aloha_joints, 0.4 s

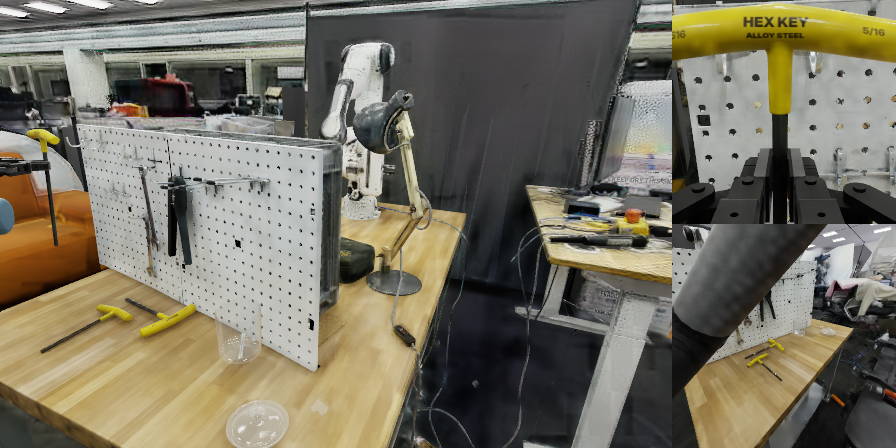R joints -130 -36 79 -215 -143 9, 558 562 321, 99 -7 -9, -7 -100 -4, 8. Camera 151 -465 470, 83 46 -30, 49 -87 3
[-2.271, -0.623, 1.385, -3.759, -2.502, 0.158, 0.10]

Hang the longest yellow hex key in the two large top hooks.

[-2.281, -0.593, 1.296, -3.746, -2.497, 0.098, 0.00]
